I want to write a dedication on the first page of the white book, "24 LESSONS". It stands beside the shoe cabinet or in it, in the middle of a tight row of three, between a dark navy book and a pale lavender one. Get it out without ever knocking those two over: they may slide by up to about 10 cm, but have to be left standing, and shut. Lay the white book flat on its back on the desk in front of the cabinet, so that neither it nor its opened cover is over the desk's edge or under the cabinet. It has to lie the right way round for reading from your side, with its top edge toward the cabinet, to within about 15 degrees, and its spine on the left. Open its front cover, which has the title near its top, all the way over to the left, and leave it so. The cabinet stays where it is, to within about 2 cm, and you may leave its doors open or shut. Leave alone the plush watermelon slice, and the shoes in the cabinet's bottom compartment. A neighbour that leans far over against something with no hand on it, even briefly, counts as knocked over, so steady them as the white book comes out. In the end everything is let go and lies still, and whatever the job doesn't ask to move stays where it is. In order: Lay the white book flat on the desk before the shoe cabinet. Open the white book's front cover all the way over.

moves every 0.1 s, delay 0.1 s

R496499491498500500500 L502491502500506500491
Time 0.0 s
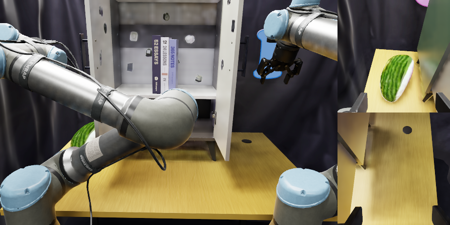C516 R602541486499588547600499503088 L391543485501553585600493503088

R493498483496500500500 L504482504500511501491
R485496464492500500492 L508465508499521502473
R480495453490501500492 L511457510499527502481
R473493439487501500485 L512449512499533502463
R470492435487501500493 L512450511499533502480
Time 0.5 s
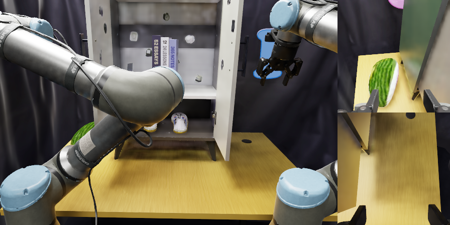C516 R595540470499594535600500503080 L395528488526555580596495471059

R459491438489501499488 L514449510499533502465
R450492445492501499495 L516449509499533502481
R438493458497501499492 L520448507501533501471
R434493466500502499500 L523447505501534501486
R428494478504502498495 L529449500502533499484
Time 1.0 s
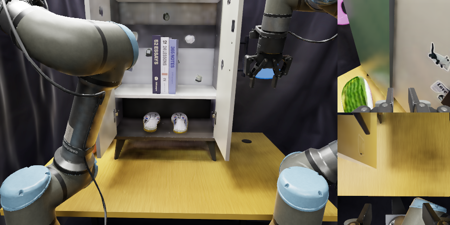C516 R572537447501597525600498501065 L403505492561556556569497428011

R426494485506502498500 L533450498502532498495
R424495492508502498500 L537455494503528497500
R424495495509502498500 L538457492504527497500
R424495500511502498500 L531468492503520497500
R424496504512502498500 L522476495502515498500
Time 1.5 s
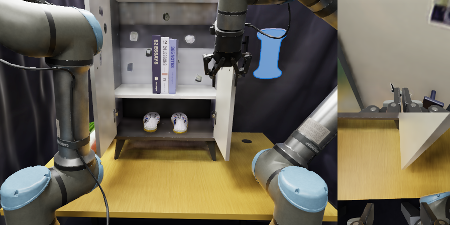C516 R542535443505594535600495498063 L417486490581551529534499406006

R425496513513502498500 L511489498501507499500
R426496519514502498500 L504495499501504500500
R432497532516502498500
R437498542518502499500
R450500556518502500500
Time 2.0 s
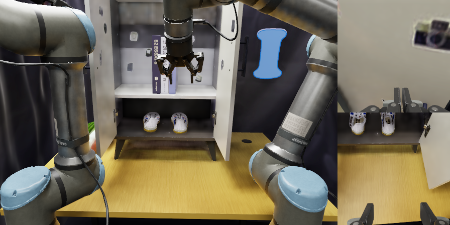C516 R509534451510583554600493493063 L422482489584550521524500403006

R459501563519501500500
R475502572518500500500
R484503575518499499500
R495503577517499500500
R498504576516500500500
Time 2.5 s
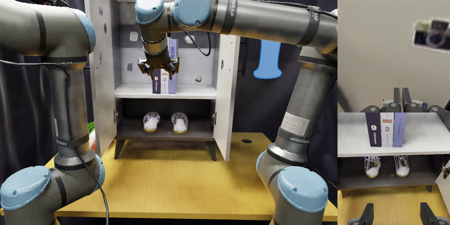C516 R494534485509563577600496491063 L422482489584550521524500403006

R501504577516500501500
R501504577516499500500
R501504570515499500500
R501504563513499500500
R501503546509500500500
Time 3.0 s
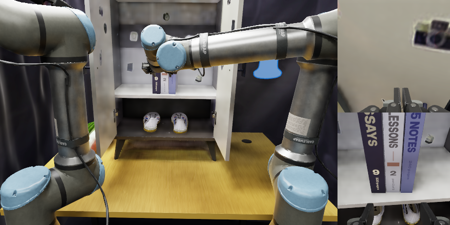C516 R494536515508544589600499491063 L422482489584550521524500403006

R501503533507500500500
R500501515503500500500
R500501507
hold
hold
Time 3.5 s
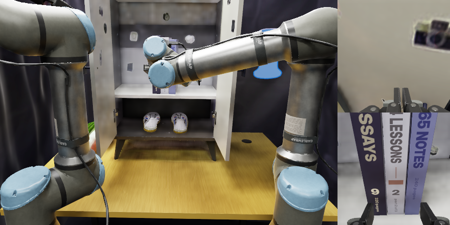C516 R494536525508537592600500492063 L422482489584550521524500403006

hold
R501502509502500500500
R502504518504500499500
R503507528506501499500
R503508532507501499500
R503506528505501499500
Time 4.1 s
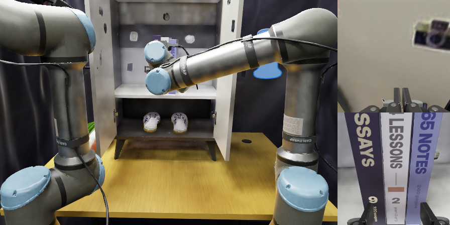C516 R495538532508533594600500491063 L422482489584550521524500403006

R502503521503500499500
R501500514
R501500513502500500500
R501500515
R501500517
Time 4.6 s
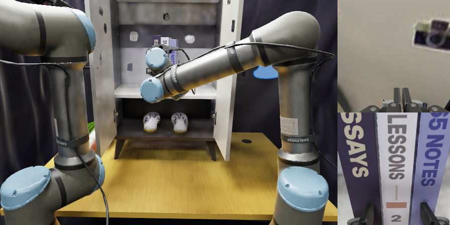C516 R496539541509528596600500491063 L422482489584550521524500403006

R502500521
R502500522501500500500
R502501523
R502501523
R502501522
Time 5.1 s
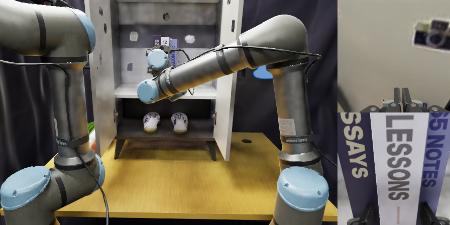C516 R497539550509527596600500491063 L422482489584550521524500403006

R502500520501500500500
R501501512
R501501505
R500498494
R499495488
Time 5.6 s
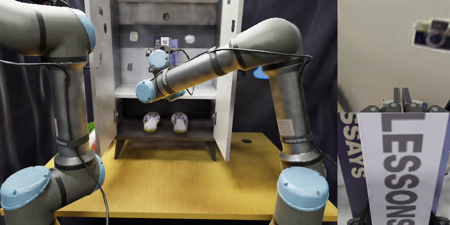C516 R497539556509526596600500491063 L422482489584550521524500403006

R499482486502500499500
R499471490504500499500
R500461495506500499495
R500456498506500500500
R500454500507500500493
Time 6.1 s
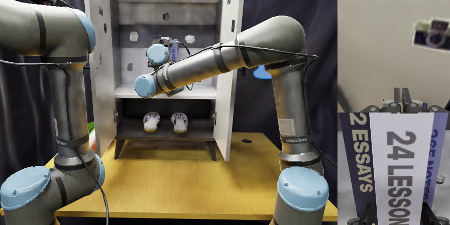C516 R497529552509521597600499491060 L422482489584550521524500403006

R500454501507500500500
R500463500506500500500
R499473501504500499500
R499486500
R499494500
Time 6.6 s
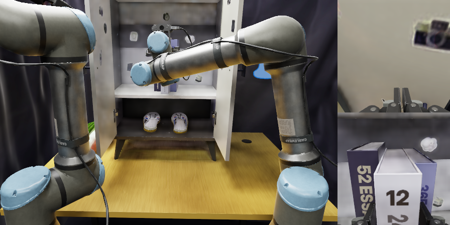C516 R497512552509513599600500491056 L422482489584550521524500403006

hold
hold
R499500499500500500460
R499499498500500500460
R500499499500500500460
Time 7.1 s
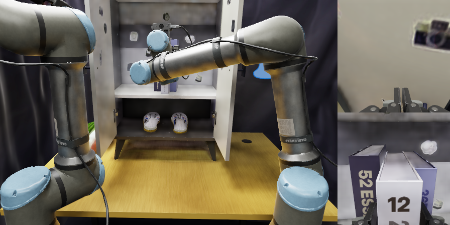C516 R497511552509512599600500491039 L422482489584550521524500403006

R500499499500500500462
R500499500500500500463
R500499500500500500463
R500493496
R500488492
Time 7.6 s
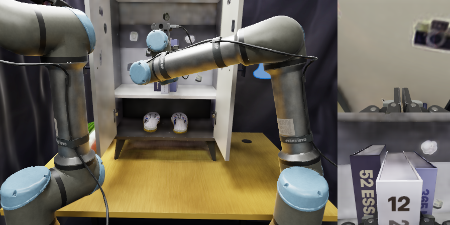C516 R497511552509512599600499491038 L422482489584550521524500403006

R499481482499500501490
R499478475498500501490
R498477466496500502490
R498480463495500501490
R497485455494500502490
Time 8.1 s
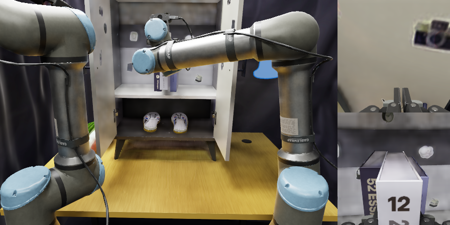C516 R496504542509516598600499491038 L422482489584550521524500403006

R497490450493500501490
R499495446493501501490
R502495445493501501490
R506498444494503502490
R508499443494503502490
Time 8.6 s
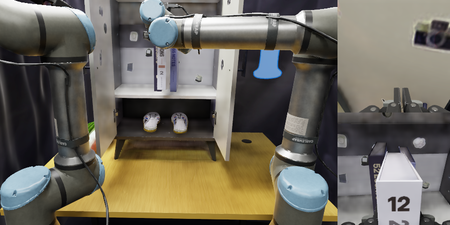C516 R495501519510527596600499490038 L422482489584550521524500403006

R511499443495505502490
R513499442495504501490
R513500445496505502490
R513500448496504502490
R509500462497504502490
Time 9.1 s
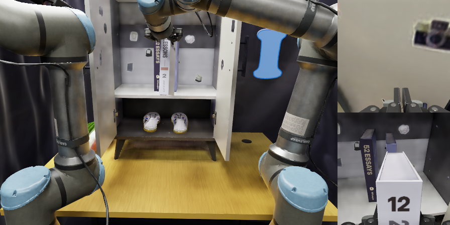C516 R500502493515535592599499484038 L422482489584550521524500403006

R506500473498502501490
R503499488
R500500494
hold
hold
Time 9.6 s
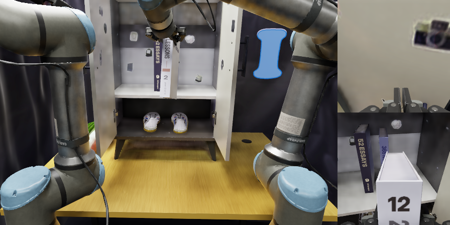C516 R502502484517537591598500481038 L422482489584550521524500403006

hold
L509499501
L517498501
L530498500500497500500
L536499499500495500500
L545499501500490500500
L549499503500488500500
